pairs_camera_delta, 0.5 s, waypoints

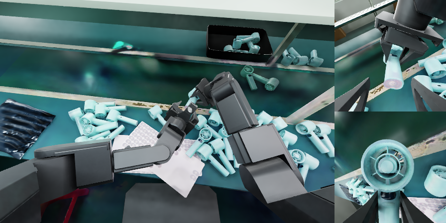R 118 -56 647, -49 22 85, 66 72 19, 31. L 78 -12 589, 41 -58 70, 81 58 0, 65. Base. Camera 674, 0 -50 -87

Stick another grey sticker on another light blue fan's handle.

R: position x=+30 y=-12 z=+15 rotation rx=+5.7 ry=-0.3 rz=-7.6 grip=-31 | L: position x=-16 y=+26 z=-23 rotation rx=-1.9 ry=-1.2 rz=+0.3 grip=+1 | base forward=+0 left=+0 turn_left=+0.0
